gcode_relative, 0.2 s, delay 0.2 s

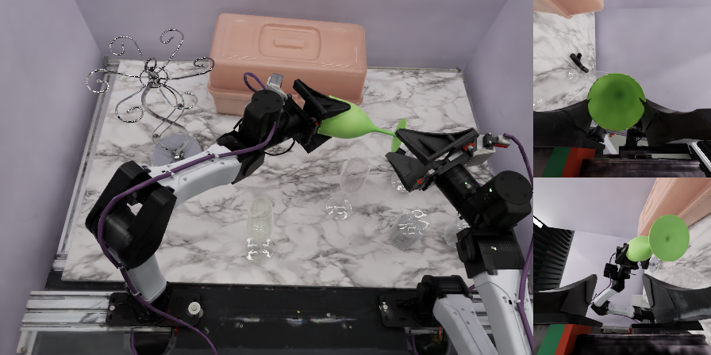R 239 -185 334, 86 50 6, 13 -12 -98, 90. L 346 -84 272, 57 -81 -14, 6 -12 99, 81. Camera -170 86 936, 49 -3 -87, 0 -100 3

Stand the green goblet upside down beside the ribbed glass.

T1 G91 G1 X14.4 Y-10.6 Z-14.6 A1.1 B2.7 C-1.6 S91.2
T2 G91 G1 X0.3 Y-0.2 Z-0.3 A0.1 B-0.2 C-0.2 S39.6
